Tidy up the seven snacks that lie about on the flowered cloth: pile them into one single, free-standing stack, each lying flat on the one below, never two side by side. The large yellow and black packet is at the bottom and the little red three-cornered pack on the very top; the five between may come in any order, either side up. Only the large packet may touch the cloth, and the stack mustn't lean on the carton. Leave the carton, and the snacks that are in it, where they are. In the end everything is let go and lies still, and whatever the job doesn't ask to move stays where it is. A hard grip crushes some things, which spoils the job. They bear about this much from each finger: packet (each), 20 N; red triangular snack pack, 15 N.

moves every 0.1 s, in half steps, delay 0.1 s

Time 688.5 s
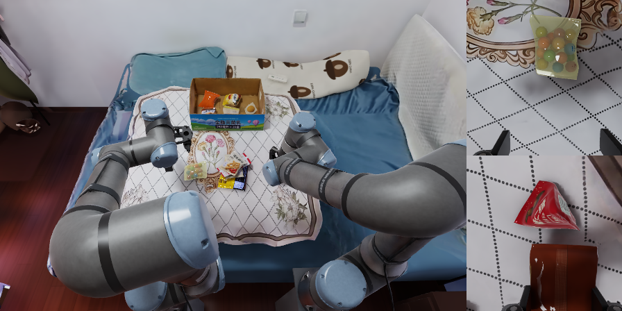C556 R548734392493600503581508442058 L438715391492599509519510402087

R407392510504470490500
R399394509503482494500
R393394510501490496500
R413418507
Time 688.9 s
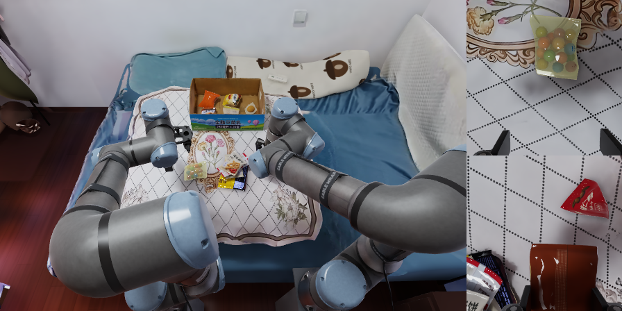C556 R536719393497600504589505455058 L438715391492599509519510402087

R436440505
R463464504
R481482503
R489492502
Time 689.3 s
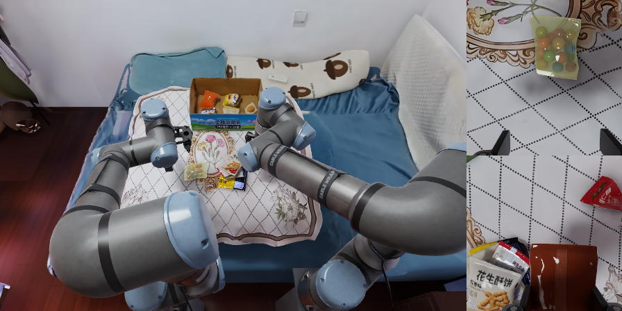C556 R527711394498600504590504456058 L438715391492599509519510402087

R496496501
hold
hold
hold
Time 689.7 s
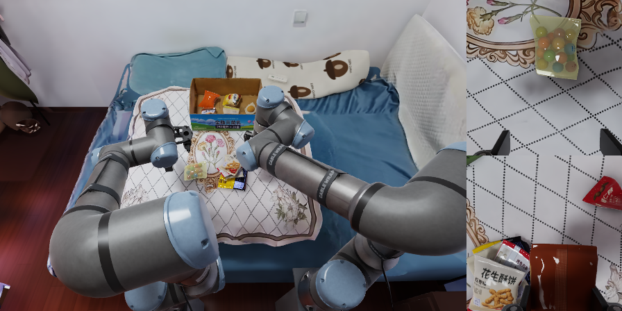C556 R526710394498600504590504456058 L438715391492599509519510402087

hold
R468518507
R395554518
R324594522498500498500
R304608519
R342588511
R394562504
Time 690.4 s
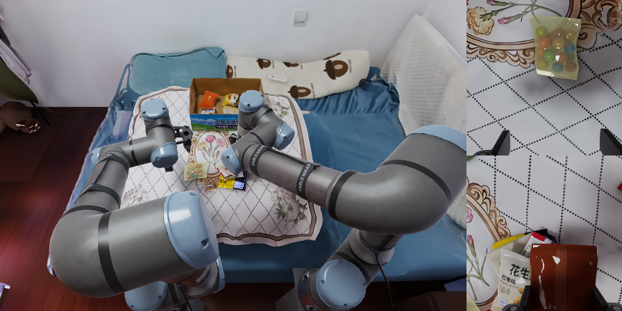C556 R507720397498600504590503456058 L438715391492599509519510402087

R441536500
R472520499
R488510500
R496506499
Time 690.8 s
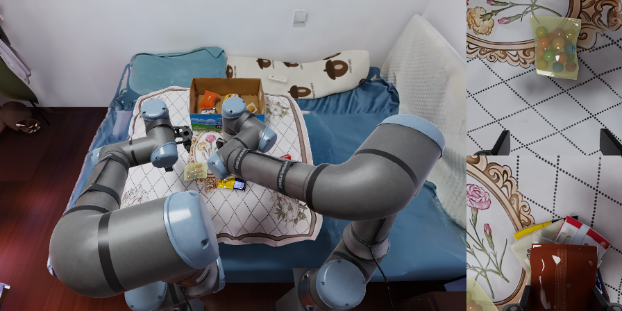C556 R500724397499600504590503456058 L438715391492599509519510402087

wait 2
R504496501
R504496501
R504496501
R504496501
R502496500
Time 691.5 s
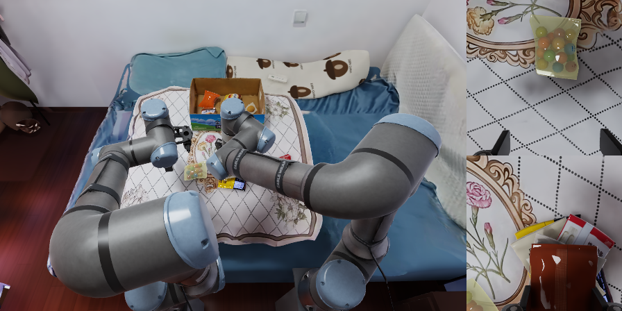C556 R500725397499600503590502456058 L438715391492599509519510402087

hold
hold
hold
hold
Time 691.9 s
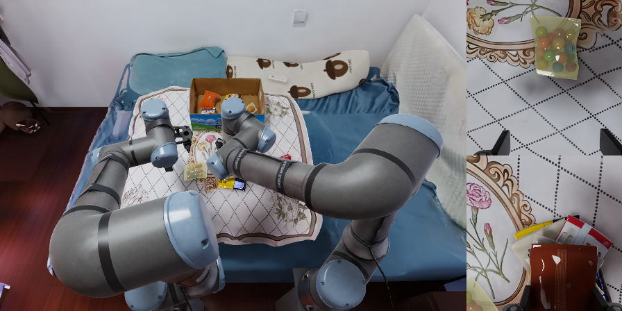C556 R500724397499600503590503456058 L438715391492599509519510402087

R500508500
R500516500
R500520500
R500524498
R500522498
R500518498
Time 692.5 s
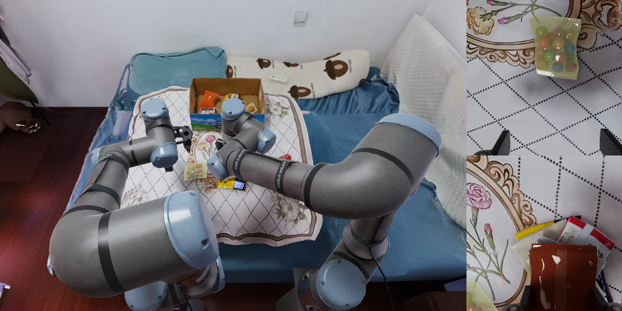C556 R500726397498600504590503456058 L438715391492599509519510402087

R500514498498500500530
R502510498498500500530
R502502498498500500530
R502496498498500498530
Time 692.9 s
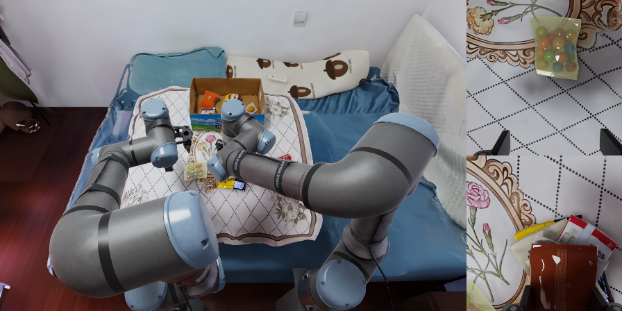C556 R500727397498600504590503456065 L438715391492599509519510402087

R502476498500500498515
R502454498
R507424497
R511402494
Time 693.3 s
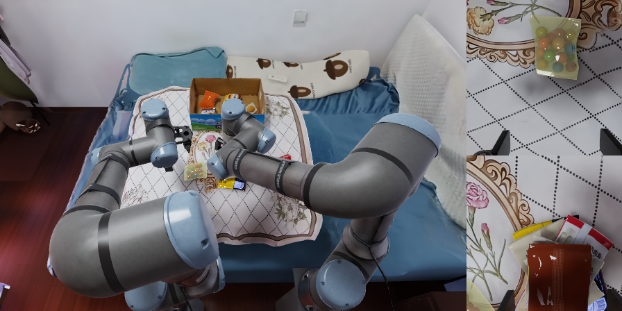C556 R501725397499600503590502456088 L438715391492599509519510402087

R522390488
R534384481
R531410485
R524436488
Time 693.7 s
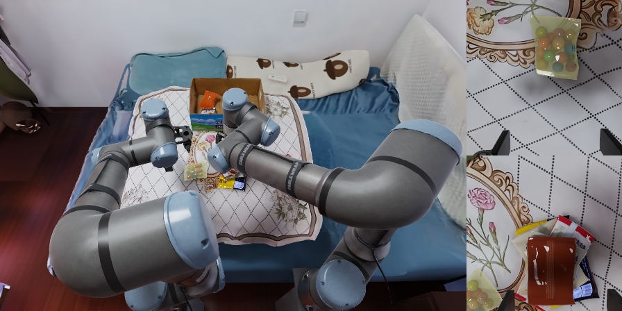C556 R503713396499600503590502456088 L438715391492599509519510402087

R515462495
R507480497
R504490499
R502494500
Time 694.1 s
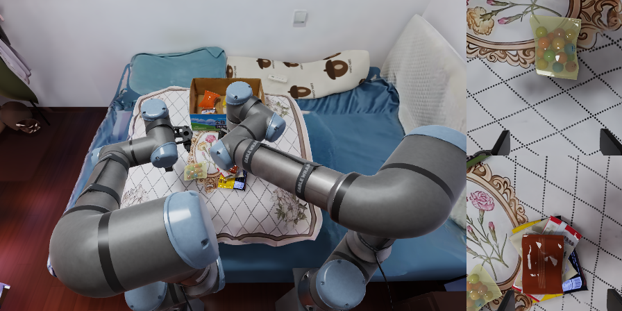C556 R505707394499600503590502456088 L438715391492599509519510402087

hold
hold
hold
hold
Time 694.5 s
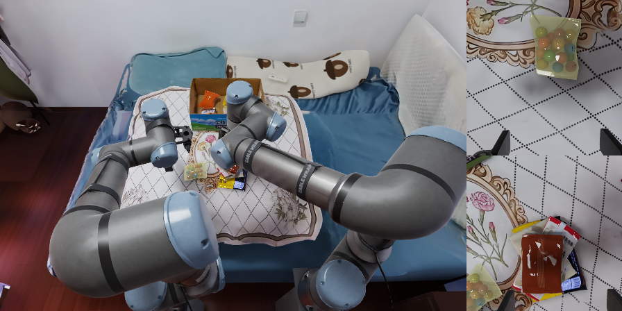C556 R505706394499600504590502456088 L438715391492599509519510402087

hold
R502504502
R511508508498494500500
R526514517498488500500
R542522528498478500500
R560532539498470498500
R579540546498462498500
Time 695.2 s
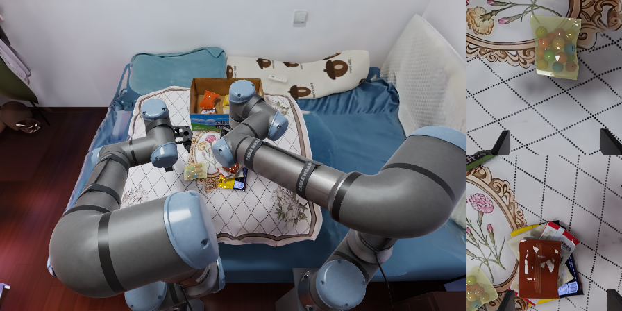C556 R508707396499600503592502460088 L438715391492599509519510402087

R597548551499454496500
R612554554499448496500
R622556556499444496500
R633560554499440496500
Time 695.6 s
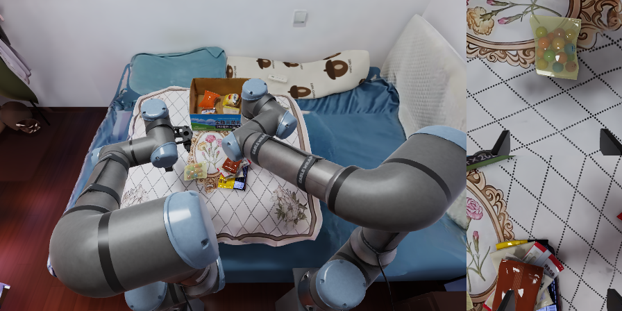C556 R518712403500600503597501477088 L438715391492599509519510402087

R637560550496440497500
R638560544496440497500
R636558538496442497500
R629556530496444497500
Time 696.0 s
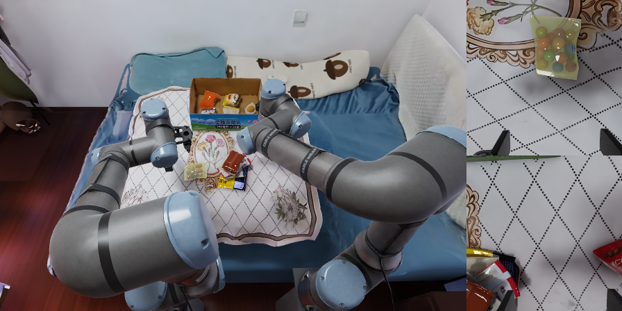C556 R535718409500600503600500502088 L438715391492599509519510402087

R618552524496450497500
R604546518498456498500
R585538513498464500500
R564530507498474500500
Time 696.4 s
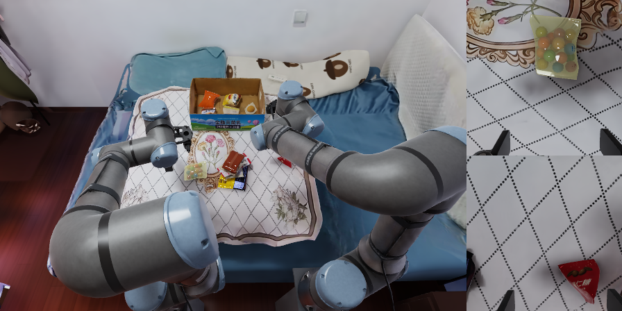C556 R549724413501600502597499523088 L438715391492599509519510402087

R542522503498484500500
R524514500498490500500
R512510500
R506508499
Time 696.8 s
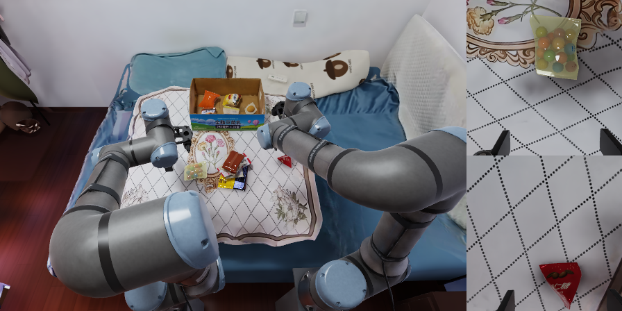C556 R555726414501600502595499532088 L438715391492599509519510402087

R502506498
R500506498
R500504498
R500504498
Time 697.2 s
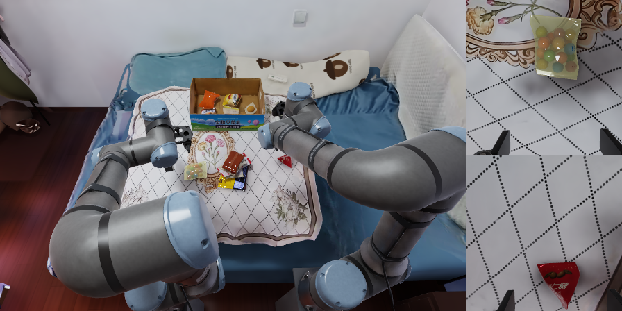C556 R555726414501600501595499533088 L438715391492599509519510402087

hold
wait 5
L543522511
L621564525
L664586526
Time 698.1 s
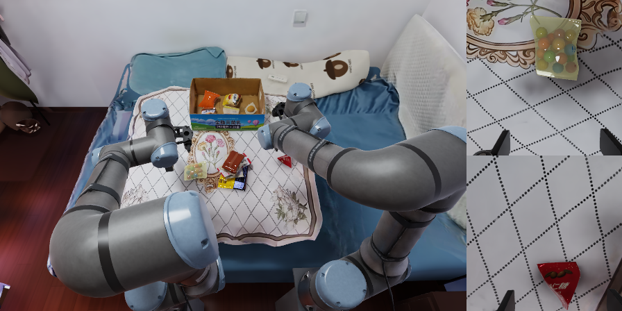C556 R555727414501600501595499533088 L440716392492599509519510402087

L646576521
L606556510
L562534505
L530518501
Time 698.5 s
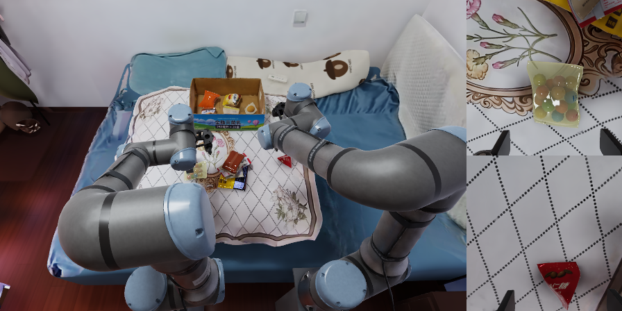C556 R555727414501600501595499533088 L456724395492599509519510402087

L514510498
L506506499
L502504498
hold
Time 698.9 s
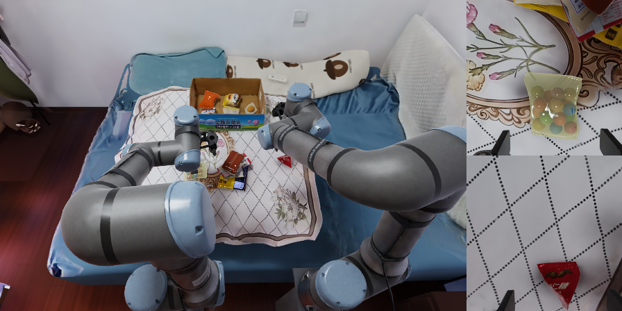C556 R555727414501600501595499533088 L459726395492599509519510402087

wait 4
L497520504
L497570508504502501500
L496618510506502501500
L495630505506502501500
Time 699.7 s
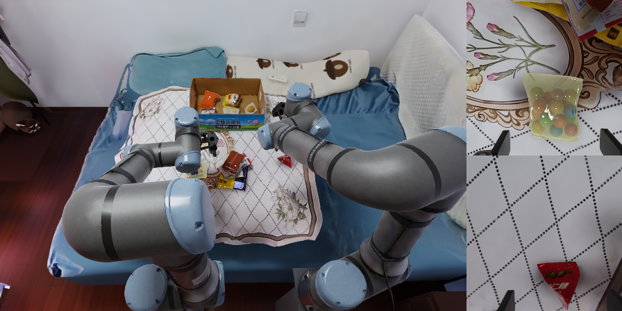C556 R556727414501600501595499533088 L459729395492599509519510402087

L498606502
L498570500
L500538498
L500520500
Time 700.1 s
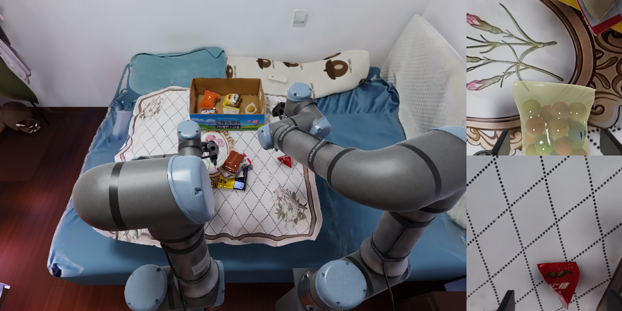C556 R556727414501600501595499533088 L459742396492599511518512402087

L500510500
L500504500
hold
hold
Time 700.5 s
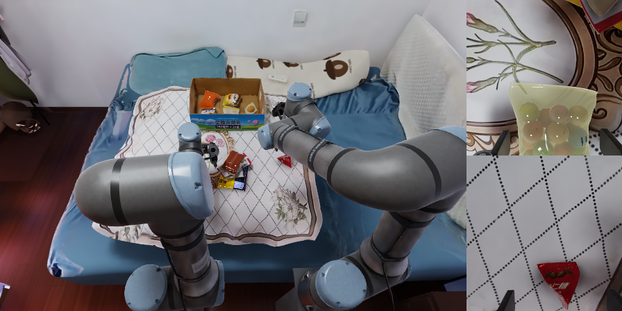C556 R555727414501600501595499533088 L459744396492599511518513402087

hold
L500500500500500500489
L500502500500500500489
L500502500500500500489
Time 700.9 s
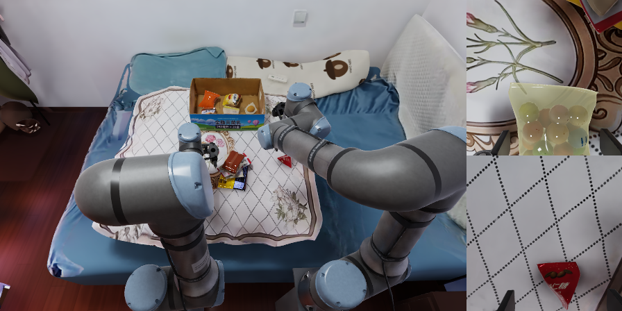C556 R555727414501600501595499533088 L459744396492599511518513402087

hold
L500502500500500500495
L500502500
L500504500
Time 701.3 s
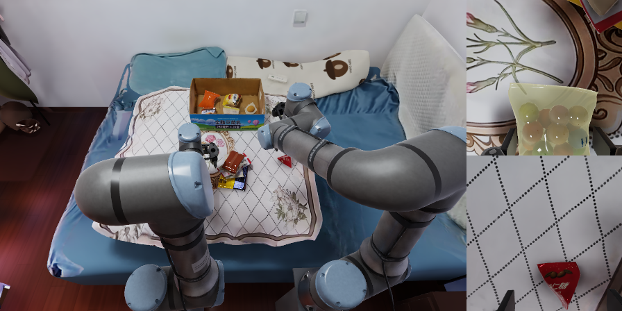C556 R555727414501600501595499533088 L459745396492599511518513402076

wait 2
L500502502
hold
L500502502
hold
L500500500
hold
L500498498
L500496498
L500494498
L501492496
L500492498
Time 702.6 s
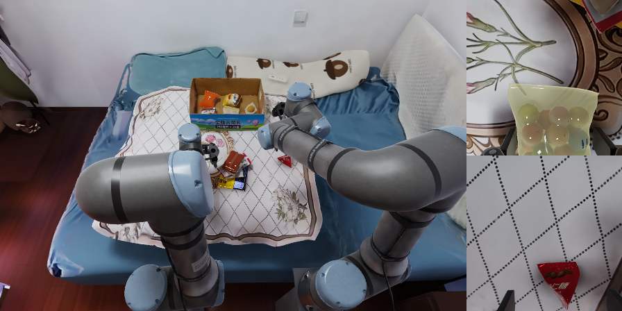C556 R555727414501600501595499533088 L459745396492599511518512402076

L500494498
L500496500
L500498502
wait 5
L500500502500500500492
L500500500500500500492
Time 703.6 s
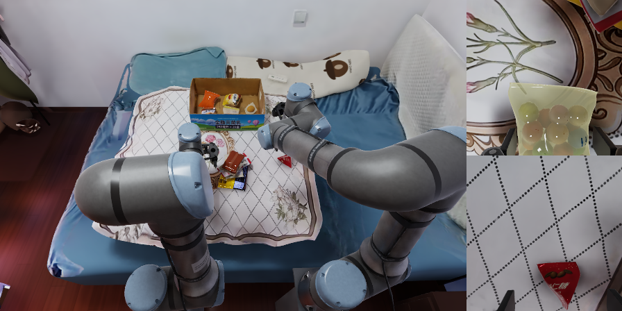C556 R555727414501600501595499533088 L458744396492599511518512402076

L502500500500500500492
hold
hold
hold
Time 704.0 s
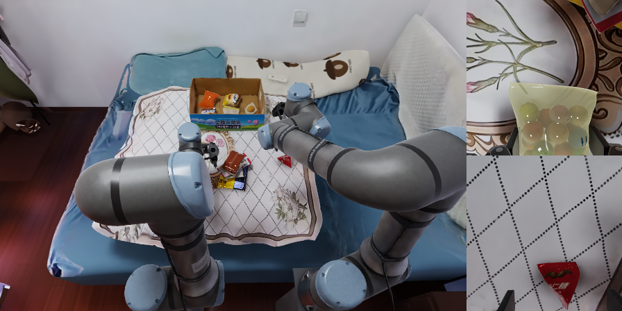C556 R555727414501600501595499533088 L458744396492599511518513402069

hold
L502490498
L502478498
L514450498498484498500
L525426498498468498500
L549396500496452497500
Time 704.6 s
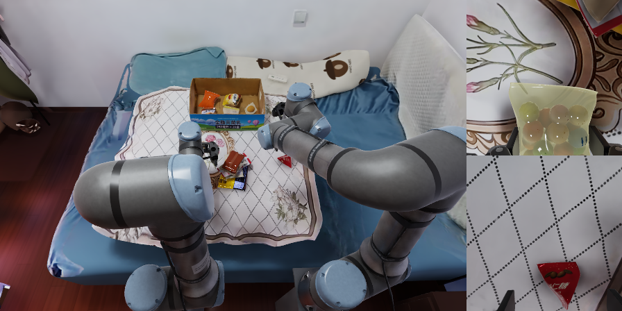C556 R555727414501600501595499533088 L459742395492599511520512403069

L569372500496442497500
L589358501494438497500
L601350501494436497500
L581384502496450499500
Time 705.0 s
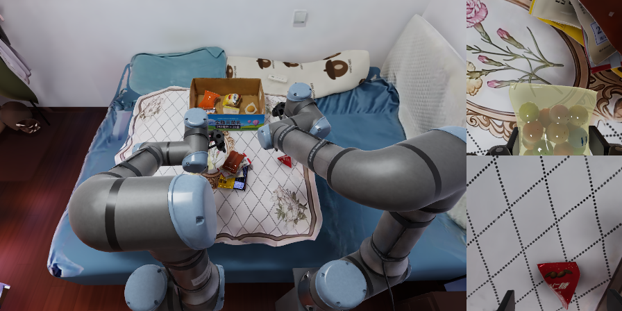C556 R555727414501600501595499533088 L467728396491599507541510409069

L589384503496450499500
L595384502494448499500
L577408503496460499500
L555434501496472499500
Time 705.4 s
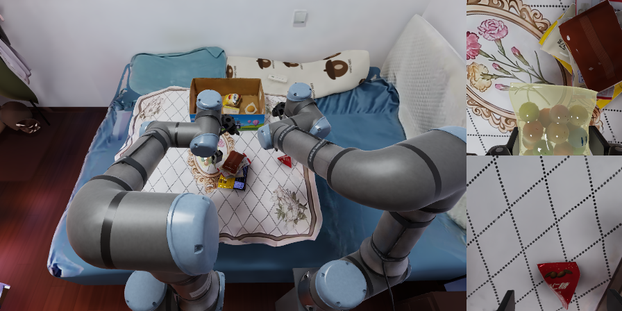C556 R555727414501600501595499533088 L478714396491600503560508420069

L533460500498484500500
L516480501500492500500
L508490499
L504494501
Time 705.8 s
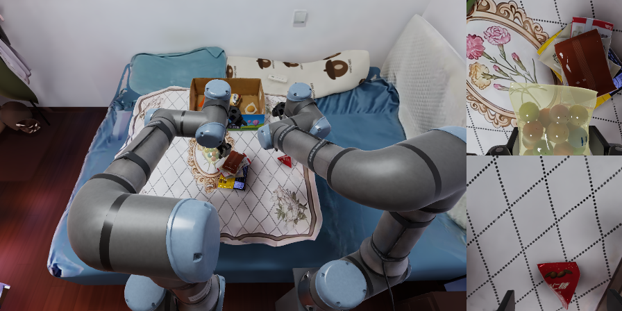C556 R555727414501600501595499533088 L483708396491600501567507426069

hold
hold
hold
hold
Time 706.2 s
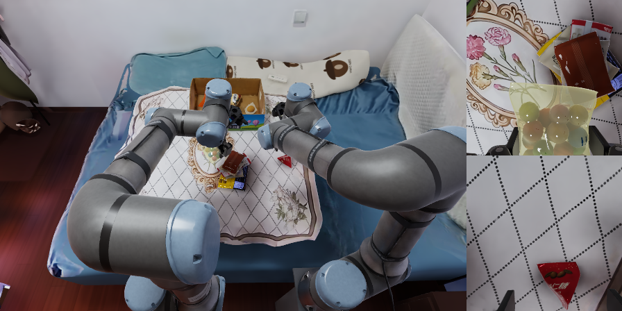C556 R555727414501600501595499533088 L483707396491600501567507426069

hold
L502506500500498498500
L516516503498488498500
L534530504498476498500
L554548503497464495500
L572562504495452495500
L585570503495446495500
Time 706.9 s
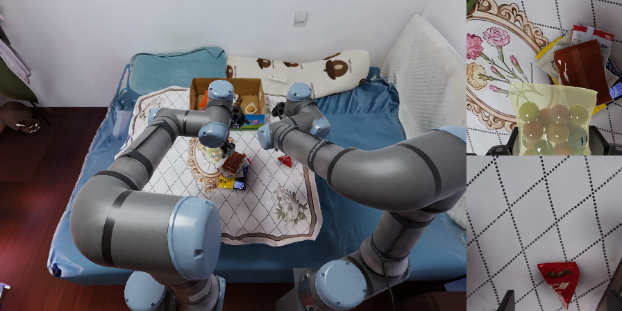C556 R555727414501600501595499533088 L486710397492600500573506432069

L587572501492444497500
L580568498494450497500
L563554497494460499500
L543538497496474499500
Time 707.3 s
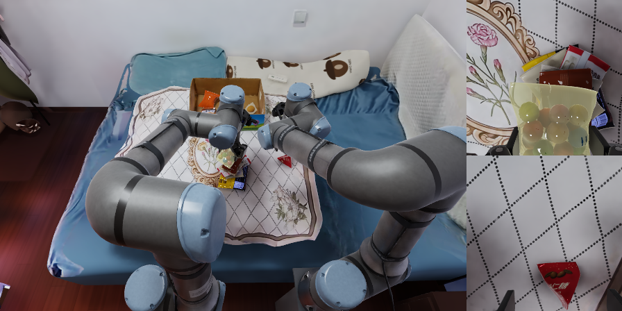C556 R555727414501600501595499533088 L496718397494600496586504450069

L527524499498484500500
L514514498498492500500
L508508499
L504506501
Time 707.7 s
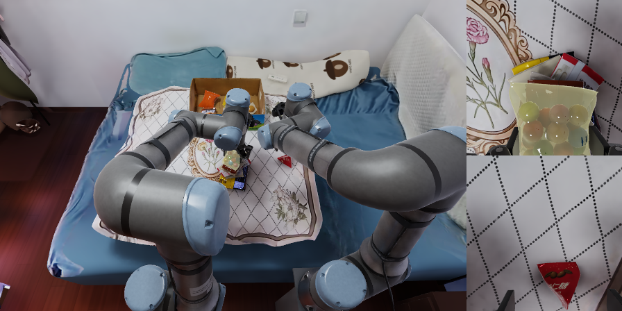C556 R555727414501600501595499533088 L500721397494600495590503457069

L504504501
hold
hold
hold
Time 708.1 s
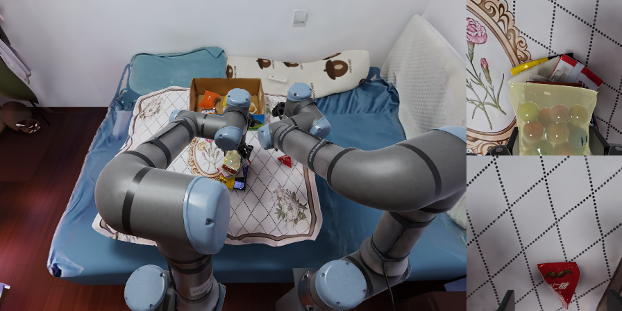C556 R555727414501600501595499533088 L501721397494600494591503458069

hold
L498506500
L498512500
L498516500
L498520500
L498518498
L498514498
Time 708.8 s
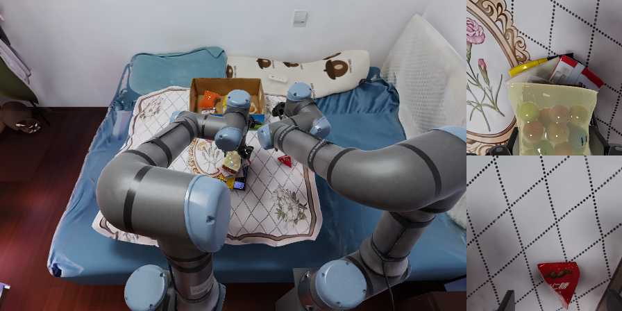C556 R555727414501600501595499533088 L501723397494600494591503458069

L498508500500500500519
L500504500500500500519
L500498500500500500519
L498492500500500500519
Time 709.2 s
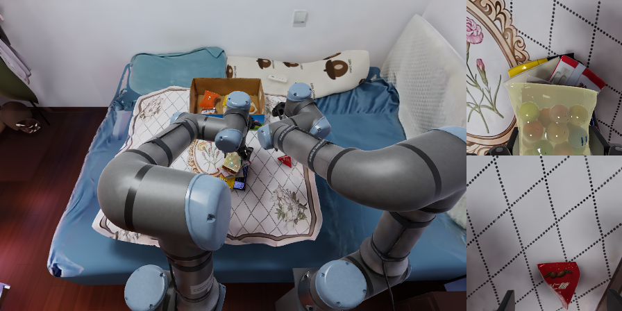C556 R555727414501600501595499533088 L501724397494600494591503458072

L498472500500500500511
L498452500
L500422502
L500400502
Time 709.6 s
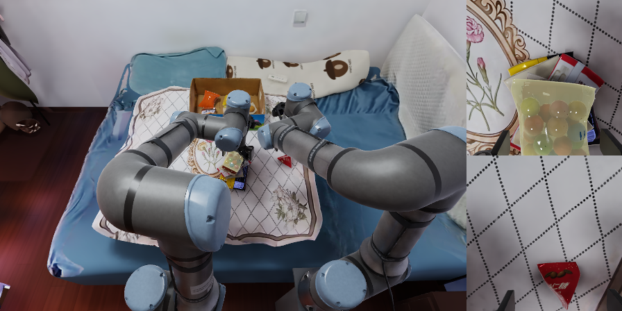C556 R555727414501600501595499533088 L501722396494600494591502458087

L500386502
L500376500
L500402500
L500430500
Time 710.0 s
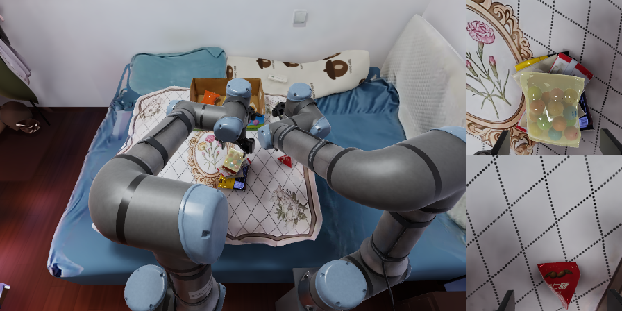C556 R555727414501600501595499533088 L501710397494600494591502458087

L500458500
L500476500
L500488500
hold
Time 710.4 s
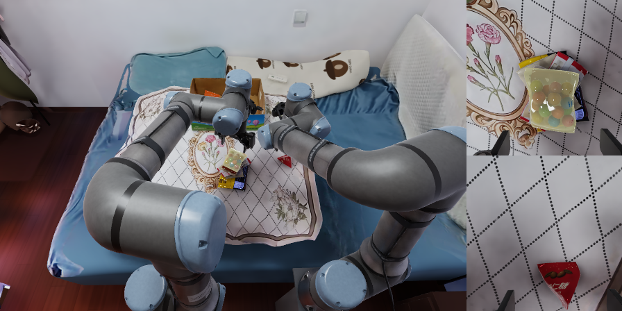C556 R555727414501600501595499533088 L501703397494600494591503458087

hold
L500506500
L500508500
L500508500
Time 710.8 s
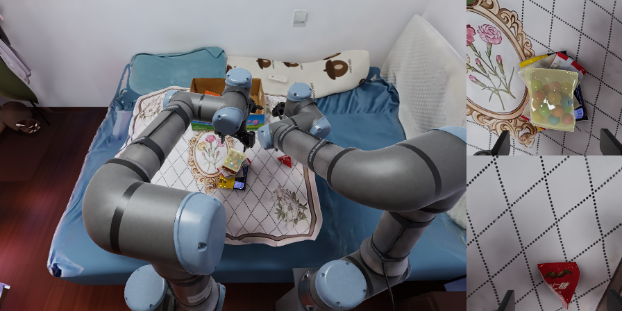C556 R555727414501600501595499533088 L501702397494600494591503458087

L498508500
L498506500
L498504500
hold
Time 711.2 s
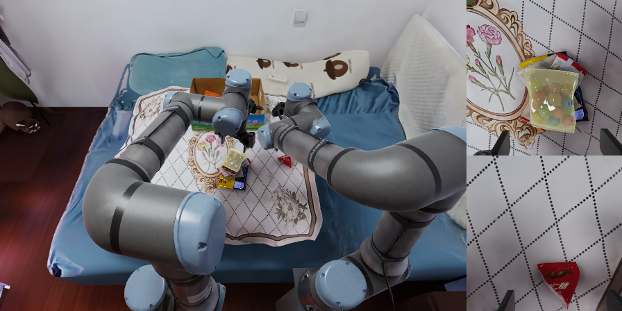C556 R555727414501600501595499533088 L501703397494600494591503458087

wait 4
L483496503
L433488511502500498500
L361476514503500496500
L285466511503500492500
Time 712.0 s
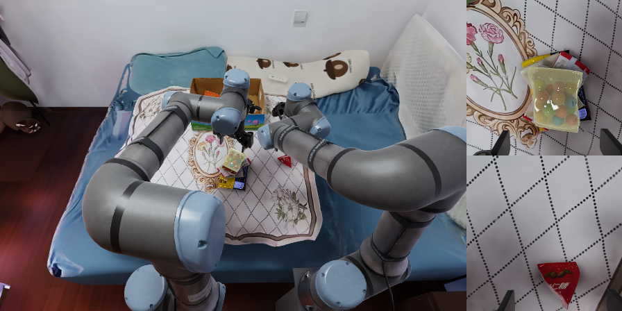C556 R555727414501600501595499533088 L498703397494600494591502458087

L220458498506500491500
L266466492505500493500
L245466470505500493500
L243468447507500495500
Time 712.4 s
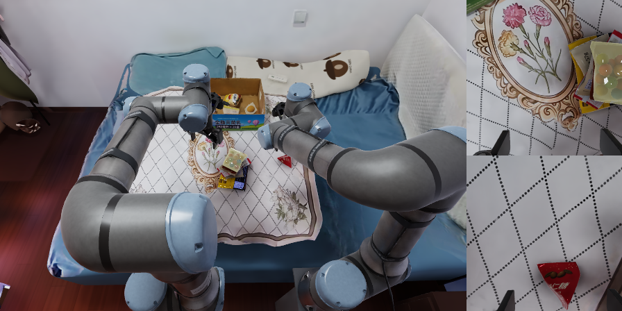C556 R555727414501600501595499533088 L466699398498600496591500458087

L297476453505500497500
L300478437507500497500
L325482433507500497500
L356486438506500499500
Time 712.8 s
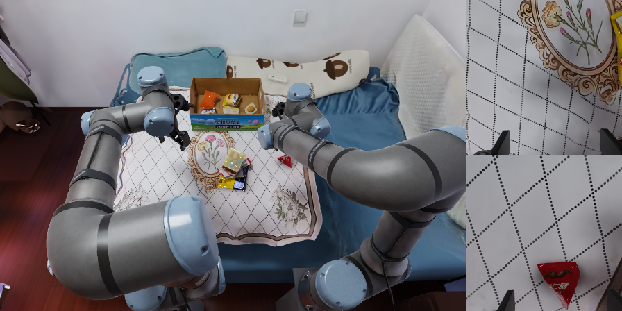C556 R555727414501600501595499533088 L443696393499600498591499458087

L398490454
L440494471
L468496484
L485498493
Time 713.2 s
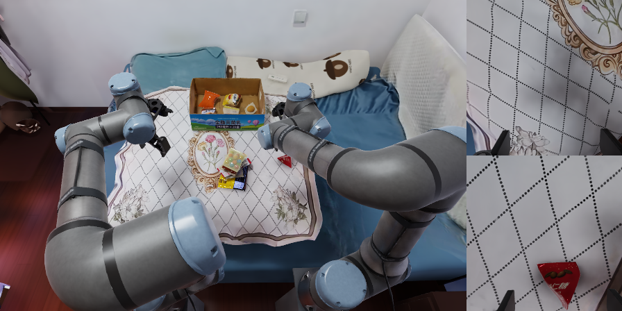C556 R555727414501600501595499533088 L429695387500600499591500458087

L494498497
hold
hold
hold
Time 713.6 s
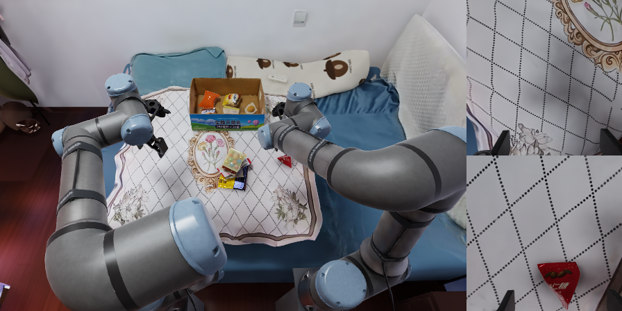C556 R555727414501600501595499533088 L427694386500600500591500458087

R500500500502496500500
R503502496504484501500
R507502495508468499500
R512502492512452500500
R514502488514438498500
R517502487517428497500
